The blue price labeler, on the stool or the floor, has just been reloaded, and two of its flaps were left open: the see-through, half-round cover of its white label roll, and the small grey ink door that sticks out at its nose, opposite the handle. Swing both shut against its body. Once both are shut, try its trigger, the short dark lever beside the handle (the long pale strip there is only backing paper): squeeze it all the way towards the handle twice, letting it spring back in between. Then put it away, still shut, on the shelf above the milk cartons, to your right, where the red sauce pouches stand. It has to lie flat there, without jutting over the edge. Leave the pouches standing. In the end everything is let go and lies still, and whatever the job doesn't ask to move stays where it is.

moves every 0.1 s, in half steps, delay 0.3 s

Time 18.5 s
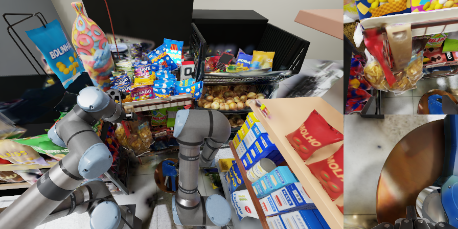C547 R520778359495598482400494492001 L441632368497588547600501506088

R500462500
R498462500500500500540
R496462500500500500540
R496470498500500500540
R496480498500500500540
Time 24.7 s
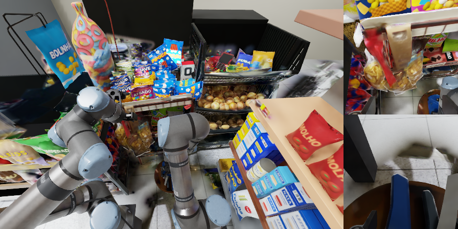C547 R500778336509575435400505491088 L441632368497588547600501506088

R502508502
R502508502
R502508502
R502508502
R500506502500500500460
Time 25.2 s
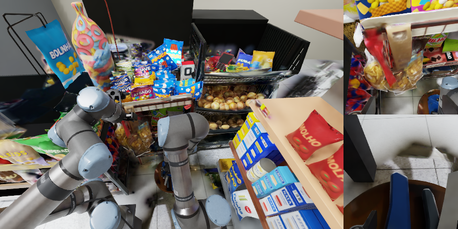C547 R500779336509575435400505492088 L441632368497588547600501506088

R500504502500500500460
R500502502500500500460
hold
R502500500500500500460
R502500500500500500460
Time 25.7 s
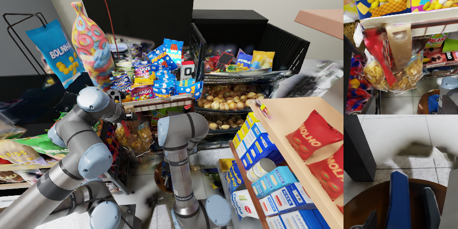C547 R500780336509575435400505492081 L441632368497588547600501506088

R500500500500500500460
R500500500500500500460
hold
hold
hold
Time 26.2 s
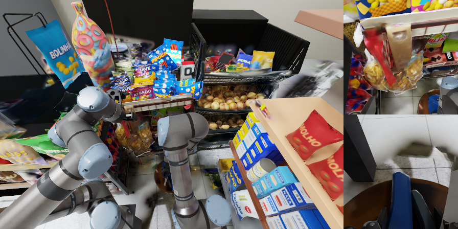C547 R500780337509575435400505492064 L441632368497588547600501506088

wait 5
R502500500500500500524
R502500500500500500524
R502500500500500500524
R500500500500500500524
R500500500500500500522
hold
hold
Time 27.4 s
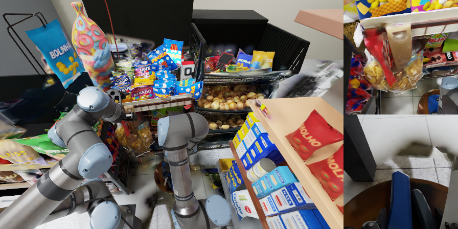C547 R500780337509575435400505492084 L441632368497588547600501506088

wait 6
R500498502
R500496504
R500496504
R500496504
R500498504
R500498504
hold
hold
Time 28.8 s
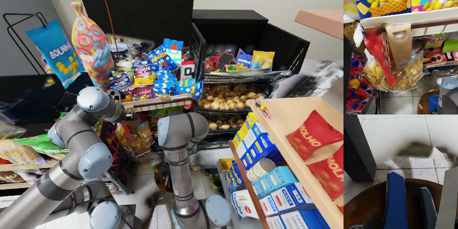C547 R500780337509575434400505492088 L441632368497588547600501506088

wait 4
R504500500500498500500
R508502502500494500500
R508502502500494500460
R506502500500496500460
R504500500500496500460
hold
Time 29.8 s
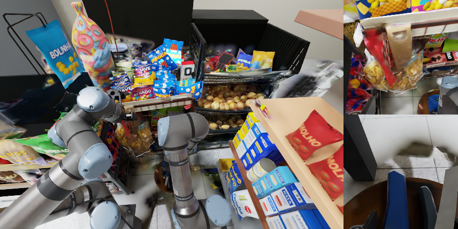C547 R500780337509575435400505491088 L441632368497588547600501506088

R500500498500498500460
R498502498500500500460
R498502498500500500460
R498502498500500500460
hold
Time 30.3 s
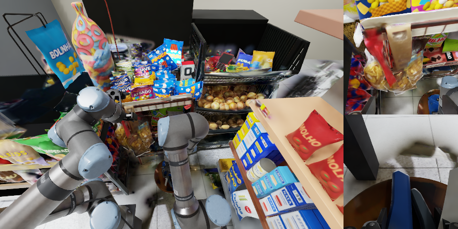C547 R501780338510575435401505490065 L441632368497588547600501506088

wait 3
R498494500
R500490500
R500480498
R500470498
R500466498
R500462498
R498462498
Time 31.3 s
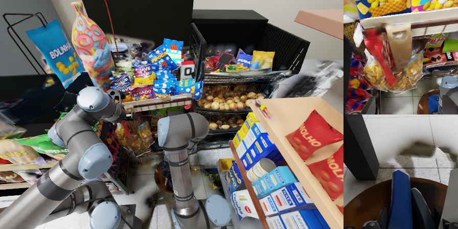C547 R501779338510575435401505490065 L441632368497588547600501506088

R498460498
R498460498
R500460498
R500470498
R500480498
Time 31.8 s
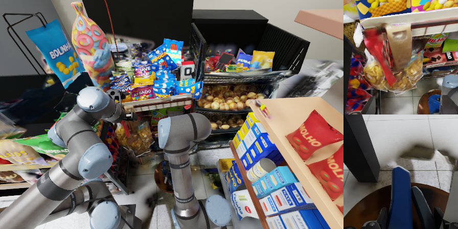C547 R501773338510575435401505490065 L441632368497588547600501506088

R500488498
R500494498
hold
hold
hold
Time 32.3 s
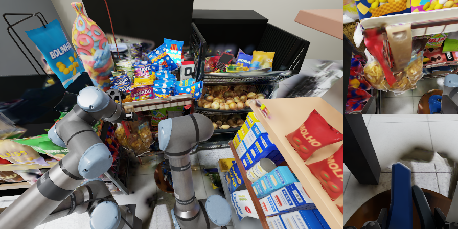C547 R501769338510575435401505489065 L441632368497588547600501506088

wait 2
R498512498508504500490
R498522498516508501490
R496530496524512501490
R496536498530514501490
R494540498536518502490
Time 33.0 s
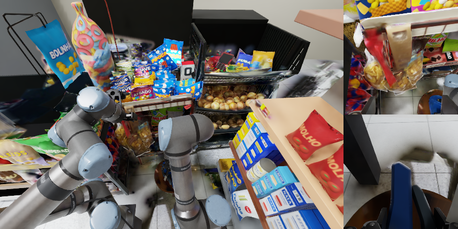C547 R501769337510576436401505490065 L441632368497588547600501506088

R494542500538520502490
R492542504542520500490
R492540506544522500490
R492536510546522498490
R490532510546522498490
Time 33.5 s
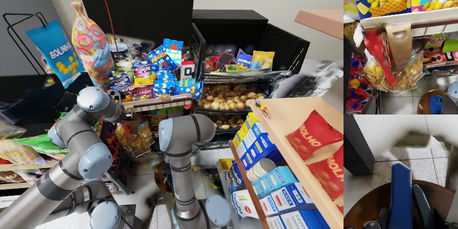C547 R500775336505586449400505500065 L441632368497588547600501506088

R491526512546522496490
R491518514546522494490
R493514516546522494490
R493510518546522492490
R493506520547522490490
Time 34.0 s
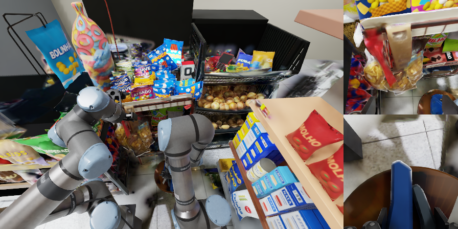C547 R499780338501596471401505513065 L441632368497588547600501506088

R493506520547522490490
R493504518545522488490
R493504516545522488490
R495504514545522486490
R495502514545522486490
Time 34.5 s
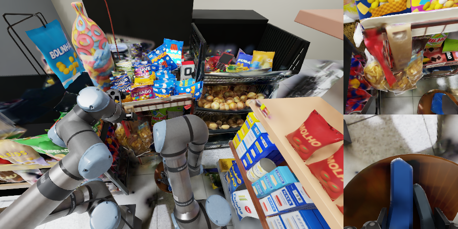C547 R498782341503600492403505524065 L441632368497588547600501506088

R495502514545522484490
R495500516545522484490
R495500516543522482490
R493500518543522480490
R493498518543522480490
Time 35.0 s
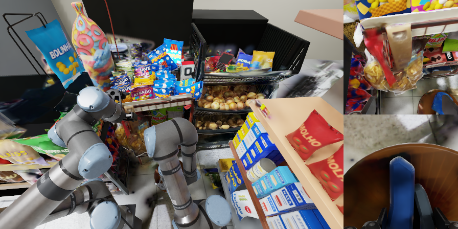C547 R497782343512598516407505537065 L441632368497588547600501506088

R495498518543520478490
R495498518541520478490
R495498518541520476490
R495498518541522476490
R495496518539522474490
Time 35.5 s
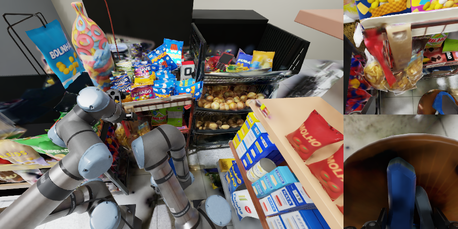C547 R496782345525590535413505549064 L441632368497588547600501506088

R497492514531516479490
R498488510521510487490
R498480506512506493490
R500474502506502496490
R500466502
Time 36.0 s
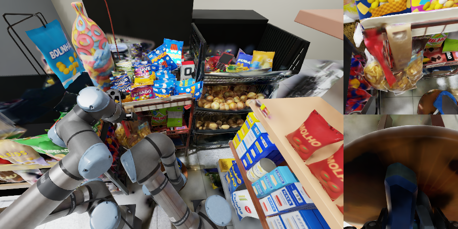C547 R496782348539579548419505558064 L441632368497588547600501506088

R500460502
R500458500
R500456500
R500466500
R500476502
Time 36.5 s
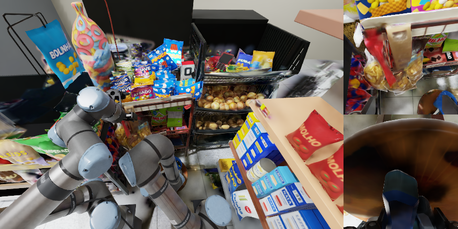C547 R496777348541577549420505559064 L441632368497588547600501506088

R500486502
R500492502
R500496502
hold
hold
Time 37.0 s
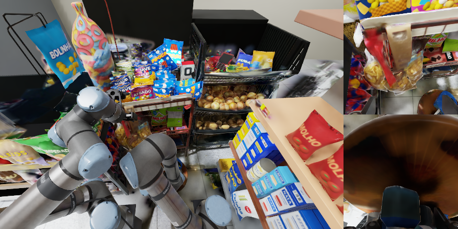C547 R496774348541577549420505559064 L441632368497588547600501506088

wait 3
R500490500
R500480500
R500470500
R500462498
R500458498
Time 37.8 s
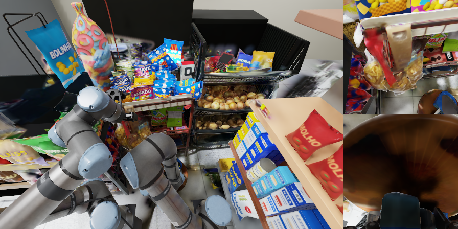C547 R496773348541577550420505559064 L441632368497588547600501506088

R500456498
R500456498
R500458498
R500468500
R500478500
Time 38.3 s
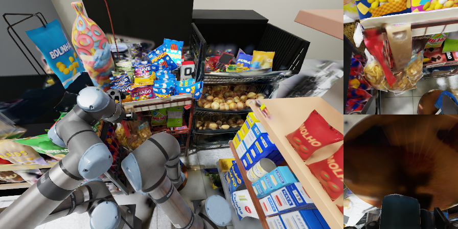C547 R496767348541577550420505559064 L441632368497588547600501506088

R500488500
R500494500
hold
hold
hold
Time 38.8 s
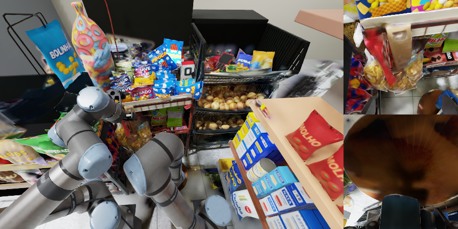C547 R496763348541577550420505559064 L441632368497588547600501506088

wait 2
R500496502
R496482508
R493458518502502500490
R489430527
R486398537502504502490
R490366544504506502490
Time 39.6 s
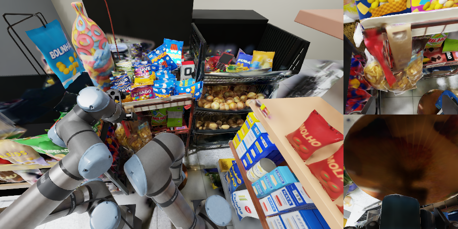C547 R495762348541577550420505559064 L441632368497588547600501506088

R496338544504508502490
R506314540504508502490
R518296533506508502490
R531284522506508502490
R546278506506508502490
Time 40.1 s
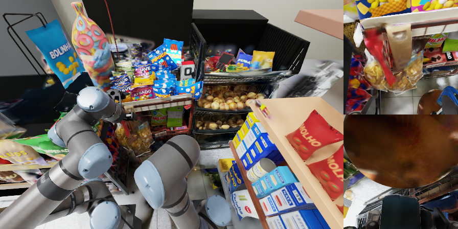C547 R494746354542576550421503561064 L441632368497588547600501506088

R558282493506508502490
R569290477504508502490
R576306466504508502490
R576328458504506502490
R572354455504506500490
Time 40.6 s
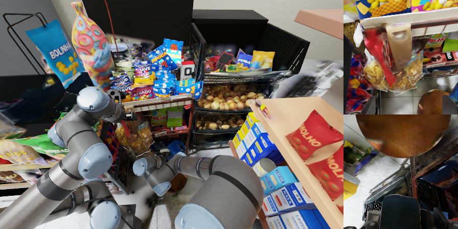C547 R499714357543575550424501565064 L441632368497588547600501506088

R564384459
R550416466
R533446478
R519468487
R510484494
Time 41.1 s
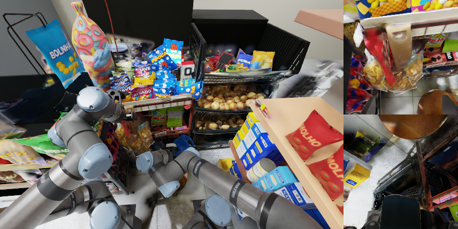C547 R509690351544575550426499567064 L441632368497588547600501506088

R504492498
R502494500
hold
hold
hold
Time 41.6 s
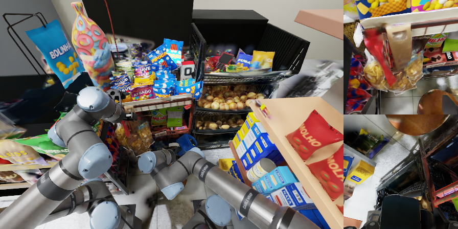C547 R512685348544575550426499568064 L441632368497588547600501506088

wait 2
R500492506
R505464522500504502490
R514422543500508502490
R529370565500514502490
R550314582498518502490
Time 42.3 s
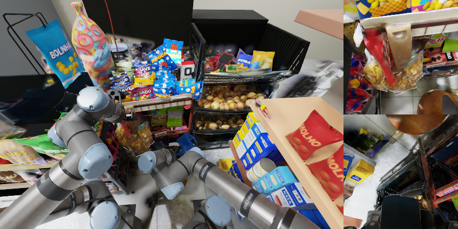C547 R512684349544574550426499568064 L441632368497588547600501506088

R576262590498524502490
R567302569498520502490
R591272558500522502490
R616246538500524502490
R597292523500518502490
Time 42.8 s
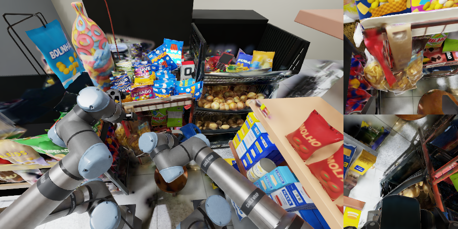C547 R518663359547575546432498573064 L441632368497588547600501506088

R620262500500522502490
R636246470500524500490
R610296467500518500490
R621282440502520500490
R620284414502520500490
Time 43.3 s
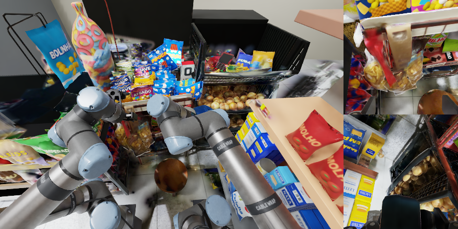C547 R535625365552575540441498581064 L441632368497588547600501506088

R594330424502516500490
R591332406500518500490
R579348398500516500490
R569364397500516500490
R552392410500512500490
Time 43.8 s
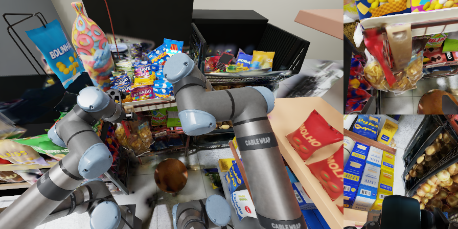C547 R551596357556575535449497586064 L441632368497588547600501506088

R533428438500508500490
R518458461
R509480480
R504492490
R502498496
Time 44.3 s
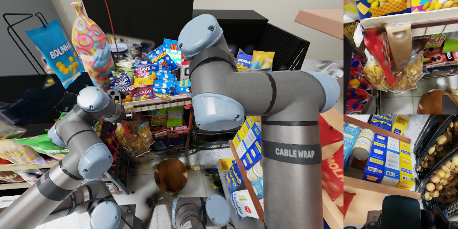C547 R561577343559575531455498589064 L441632368497588547600501506088

hold
hold
hold
hold
R509502512500506500490
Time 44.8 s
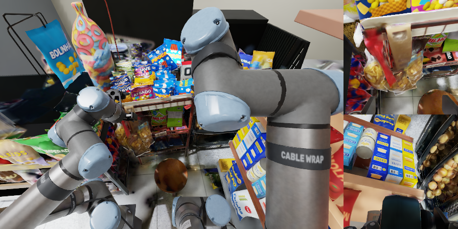C547 R561575341559575531456498590064 L441632368497588547600501506088

R538506540500518498490
R588512576498536496490
R651522609496558494490
R720536627492576494490
R691532601494564494490
R736544587492572494490
R767554563492574496490
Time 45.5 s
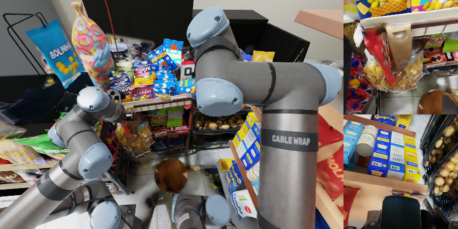C547 R573577351564574520471499596064 L441632368497588547600501506088

R718546542494560496490
R735552521494562496490
R722552503494556496490
R691546493494548498490
R639534491496534498490
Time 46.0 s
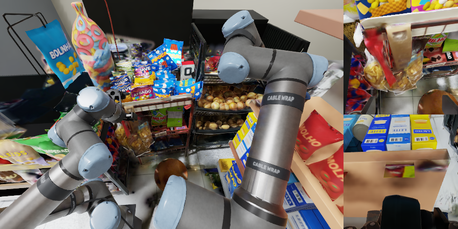C547 R607584362568573493507503600064 L441632368497588547600501506088

R587522490498522498490
R546512494498512500490
R524506497
R512502499
R506500500
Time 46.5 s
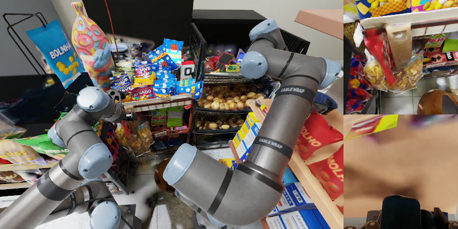C547 R629590362566572479526505597064 L441632368497588547600501506088

hold
hold
hold
hold
hold
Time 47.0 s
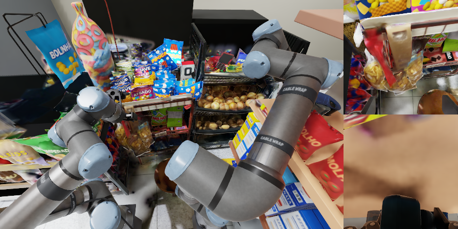C547 R631590361565572477528506596064 L441632368497588547600501506088

R498512500
R498522500
R498522500
R498526500
R498528500
R500528500
R500528500
R500528500
